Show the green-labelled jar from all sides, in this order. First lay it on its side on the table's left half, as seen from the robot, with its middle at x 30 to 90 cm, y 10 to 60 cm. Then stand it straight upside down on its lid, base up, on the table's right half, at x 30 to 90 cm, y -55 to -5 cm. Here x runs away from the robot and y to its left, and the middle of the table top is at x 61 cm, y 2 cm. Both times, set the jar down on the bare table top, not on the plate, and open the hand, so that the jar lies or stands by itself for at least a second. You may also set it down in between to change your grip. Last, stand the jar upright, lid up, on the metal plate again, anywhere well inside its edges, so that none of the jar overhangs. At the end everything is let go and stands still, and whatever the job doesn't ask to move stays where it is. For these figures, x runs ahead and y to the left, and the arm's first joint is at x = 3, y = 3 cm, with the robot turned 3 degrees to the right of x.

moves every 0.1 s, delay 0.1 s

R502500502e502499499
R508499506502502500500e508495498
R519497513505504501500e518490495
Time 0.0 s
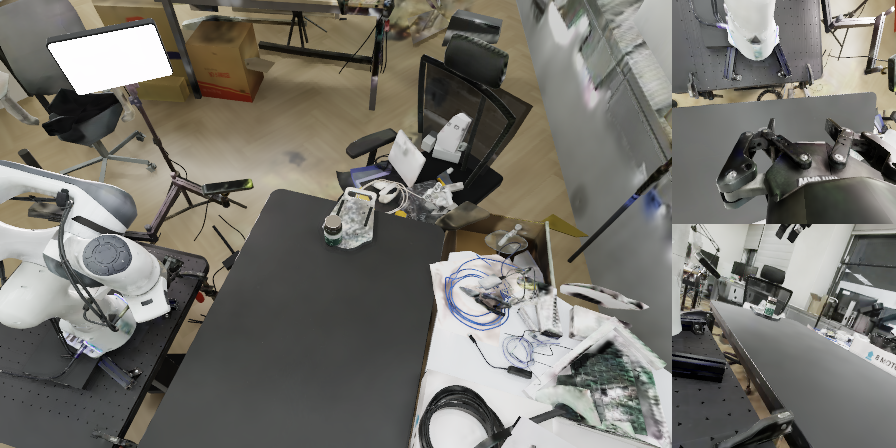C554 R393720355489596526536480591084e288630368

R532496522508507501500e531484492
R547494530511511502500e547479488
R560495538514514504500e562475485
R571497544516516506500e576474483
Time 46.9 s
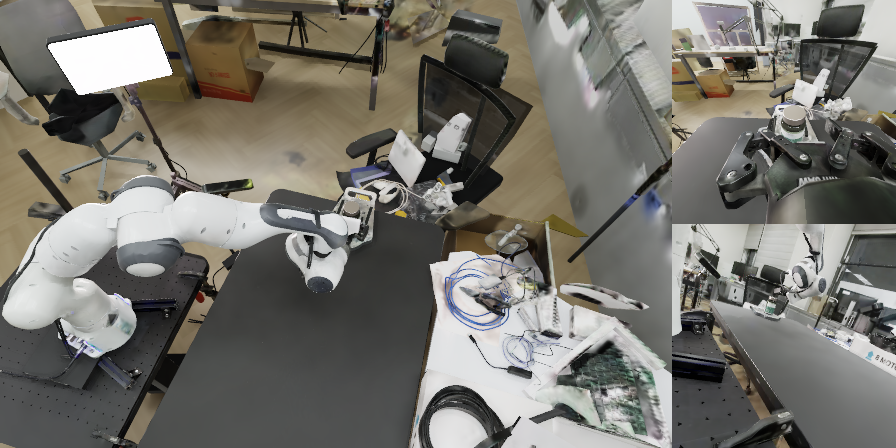C554 R506758446523534591597500475084e397665368

done
